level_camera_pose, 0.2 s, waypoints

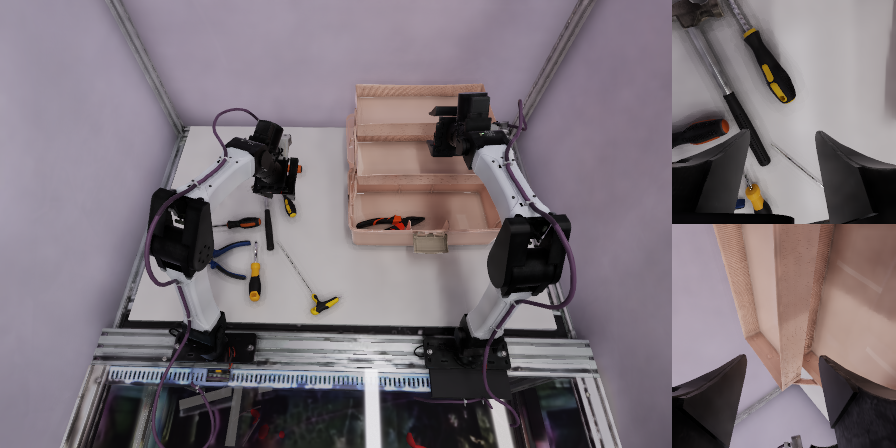R 243 681 703, 1 59 81, 0 81 -59, 66. L -160 825 603, 18 90 39, 98 -12 -17, 62. Camera 944, -1 85 52, 100 1 0
R561670426501559581500581441066 L460706401518590539598488483062

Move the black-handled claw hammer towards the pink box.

L453708405505593537600495499062
